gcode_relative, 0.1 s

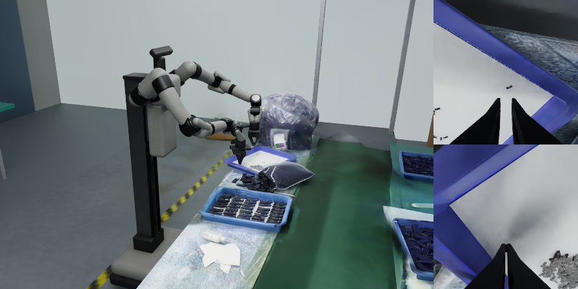R 375 132 31, -1 0 -100, 82 57 -1, 2. L 403 323 76, 0 1 -100, -17 99 0, 11. Camera 906 -1720 836, -32 88 -34, 94 34 0

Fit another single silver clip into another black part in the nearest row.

T1 G91 G1 X-0.3 Y-1.4 Z6.7 A0.0 B-0.3 C1.0 S0.7
T2 G91 G1 X0.0 Y0.0 Z0.0 A0.0 B0.0 C0.0 S11.8
